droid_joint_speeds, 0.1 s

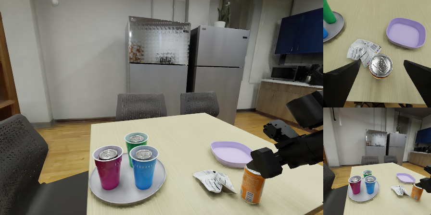R joints 1 49 20 -15 0 0, 260 1 134, 71 0 -70, 1 -100 1, 83. Camera 19 425 393, 88 -39 -26, -40 -92 3

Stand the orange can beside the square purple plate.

[0.02, 0.13, -0.07, 0.22, 0.02, 0.02, 0.08]
